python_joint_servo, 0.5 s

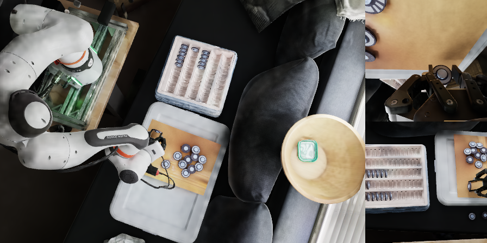R joints -86 65 37 -126 -24 146 -121, 357 -133 -143, -2 64 -77, -100 1 3, 41. Camera 553 -318 1200, -7 20 -98, 94 34 0
arm.servo_j([-1.498, 1.126, 0.652, -2.208, -0.419, 2.555, -2.115])
arm.gripper.move(0.041)

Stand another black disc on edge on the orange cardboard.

arm.servo_j([-1.464, 1.111, 0.637, -2.218, -0.419, 2.532, -2.139])
arm.gripper.move(0.001)
